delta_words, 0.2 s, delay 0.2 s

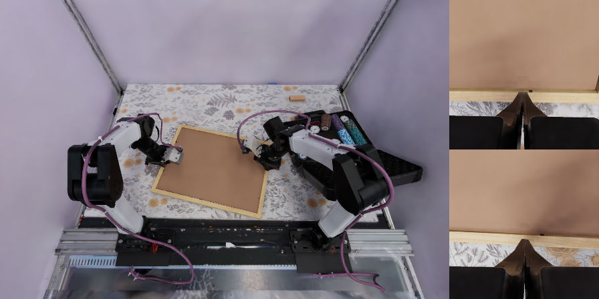R 153 815 393, -38 92 4, 22 5 97, 0. L -256 808 406, 41 91 -9, -24 1 -97, 0. Camera 854, -1 86 51, 100 2 0

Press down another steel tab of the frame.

R right 4 up 1 away 15 tipaway 2 cw 1 L left 6 down 6 near 7 tipnear 1 tipleft 1 open 1
